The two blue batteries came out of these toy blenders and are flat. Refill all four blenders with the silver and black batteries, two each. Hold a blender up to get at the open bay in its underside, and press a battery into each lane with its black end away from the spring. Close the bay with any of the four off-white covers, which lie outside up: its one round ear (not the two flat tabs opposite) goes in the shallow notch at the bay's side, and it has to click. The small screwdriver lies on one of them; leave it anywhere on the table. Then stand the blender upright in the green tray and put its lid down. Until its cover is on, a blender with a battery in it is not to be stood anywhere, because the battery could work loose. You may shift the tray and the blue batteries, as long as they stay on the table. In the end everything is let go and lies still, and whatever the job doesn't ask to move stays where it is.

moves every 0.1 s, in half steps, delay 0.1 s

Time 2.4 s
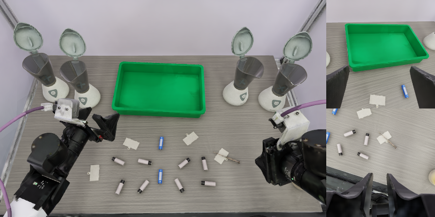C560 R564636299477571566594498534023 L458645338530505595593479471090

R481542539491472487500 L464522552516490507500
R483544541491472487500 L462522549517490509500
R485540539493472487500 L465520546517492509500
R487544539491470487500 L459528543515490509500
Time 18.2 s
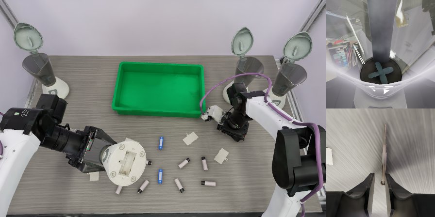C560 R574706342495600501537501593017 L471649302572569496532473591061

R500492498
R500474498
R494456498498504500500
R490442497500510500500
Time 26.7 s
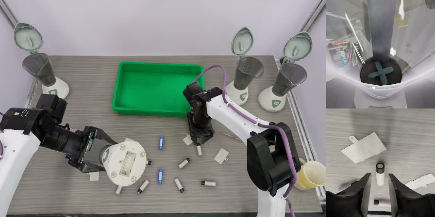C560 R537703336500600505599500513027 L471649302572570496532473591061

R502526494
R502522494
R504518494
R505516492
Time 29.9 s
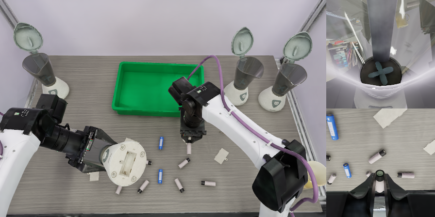C560 R523677327500598518600501496014 L471649302572570496532473591061

R445352462545530517490
R453360459543530519490
R457366455543530521490
R461370449542530523490
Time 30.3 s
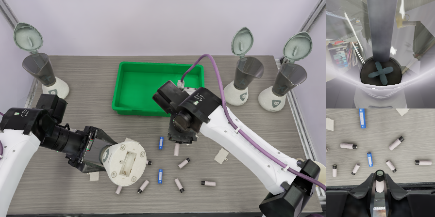C560 R513661320497594535599508487014 L471649302572570496532473591061

R466368447544530525490
R468368448544528529490
R474370448544528533490
R478372448544526535490
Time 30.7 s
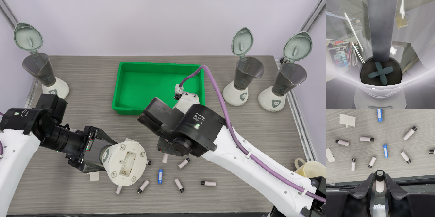C560 R506648309493587549596519481014 L471649302572570496532473591061

R483372451545526537490
R483370451545524541490
R485374455545522545490
R487374459545520547490
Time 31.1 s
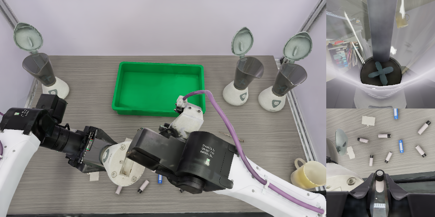C560 R501636299486576563592534479014 L471649302572570496532473591061

R487398479537518543490
R488418497530516536490
R489438511524514530490
R485446513520512527490
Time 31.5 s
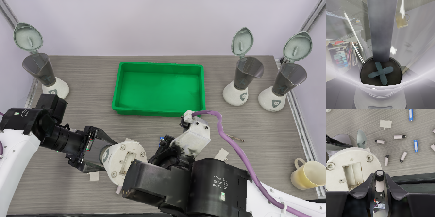C560 R498629295481567572586547480014 L471649302572570496532473591061

R479452507518508525490
R480458505518506523490
R479462507517504521490
R486464505515504519490
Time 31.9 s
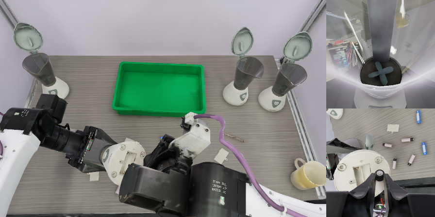C560 R496628295479563575583551480014 L471649302572570496532473591061

R492460505513504519490
R496460506513504517490
R498462504511502515490
R500462504511502515490
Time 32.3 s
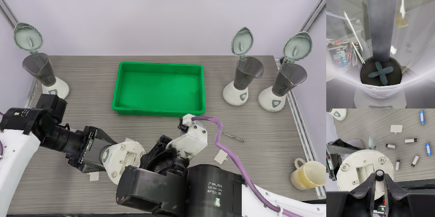C560 R494628295478561576582553480014 L471649302572570496532473591061

R502462502511502513490
R502466502509502513490
R502474502507502509490
R500486504504502504490
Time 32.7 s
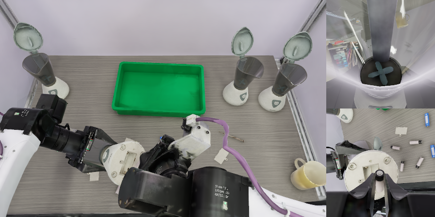C560 R495623296476557579579559482014 L471649302572570496532473591061

hold
hold
R496502498
R496502498
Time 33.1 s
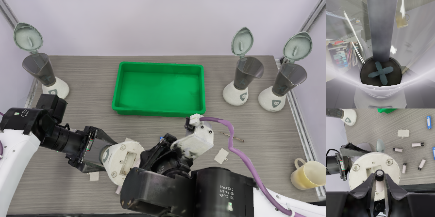C560 R495623296476556579578560482014 L471649302572570496532473591061

hold
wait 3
R498504500
R500506500
R502504498
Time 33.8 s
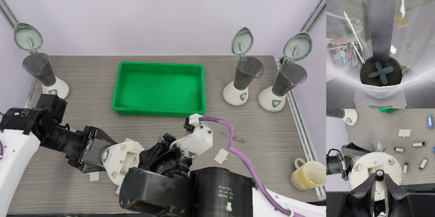C560 R494623296476556579578560482014 L471649302572570496532473591061

hold
hold
hold
hold
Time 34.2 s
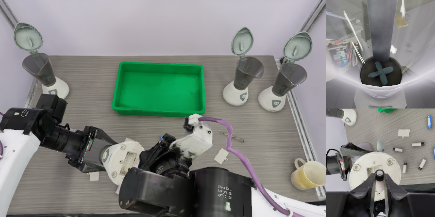C560 R494623296476556579579559482014 L471649302572570496532473591061

hold
R500508500499494508490
R498514498497490516490
R492520503497490516490
R483508507499492516490
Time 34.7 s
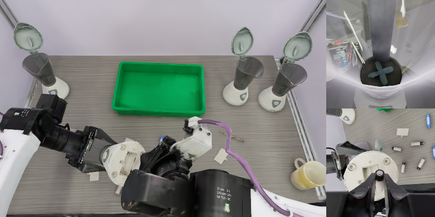C560 R495627295474557578579560483014 L471649302572570496532473591061

R473500512499496514490
R473510512499496508490
R477516512
R477524514
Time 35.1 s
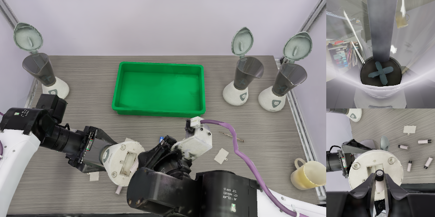C560 R493625296469554578575565485014 L471649302572570496532473591061

R479524515
R479526513
R485534511498498496490
R491542509496498494490
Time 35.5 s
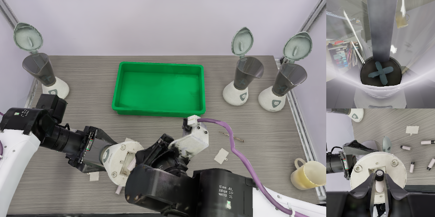C560 R491626297469554578574565485014 L471649302572570496532473591061

R495544508497498492490
R497544510497498492490
R493540510498496494490
R495542512499496492490
